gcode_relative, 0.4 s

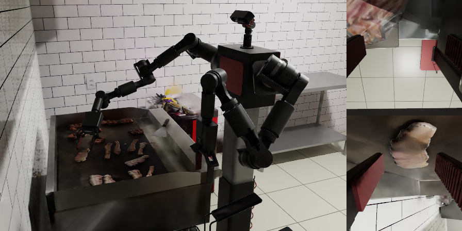R 754 -168 29, 38 75 -54, -89 46 0, 60. L 376 464 135, 2 -1 -100, 1 -100 1, 86. Camera 845 1408 756, -32 -88 -34, -94 35 0

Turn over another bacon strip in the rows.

T1 G91 G1 X-5.6 Y4.2 Z10.5 A-1.1 B-2.0 C1.7 S63.1
